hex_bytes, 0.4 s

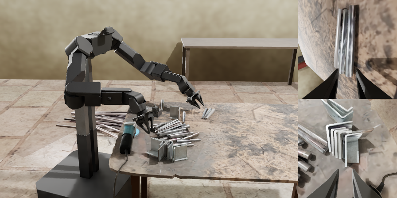R 4 682 1405, 40 87 -30, -58 -1 -82, 23. L 348 754 1931, 65 73 -23, -69 69 24, 30. Camera 804, 0 34 94, 100 0 0

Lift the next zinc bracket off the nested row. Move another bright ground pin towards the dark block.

7B780B89C7F4805806C2F8918068D6806812802AE3
